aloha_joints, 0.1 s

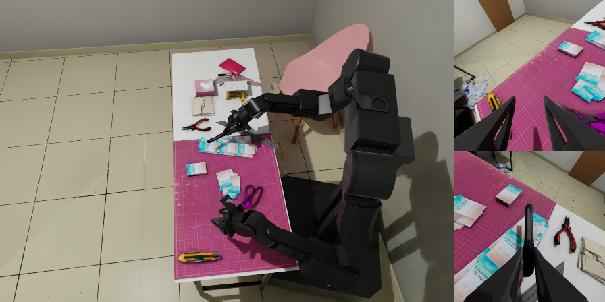R joints -11 18 13 -97 -13 31 49, 454 -136 79, 63 42 -65, 68 -70 22, 19. L joints -4 -27 3 111 20 -20 -49, 410 268 127, 79 -22 -57, -40 -89 -21, 47. Camera 294 668 1223, 11 -52 -85, -98 -20 0
[-0.073, -0.463, 0.060, 1.938, 0.353, -0.346, -0.850, 0.47, -0.186, 0.315, 0.230, -1.691, -0.232, 0.548, 0.856, 0.19]

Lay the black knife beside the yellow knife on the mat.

[-0.004, -0.541, -0.066, 1.951, 0.335, -0.530, -0.754, 0.48, -0.229, 0.370, 0.290, -1.774, -0.225, 0.656, 0.826, 0.00]
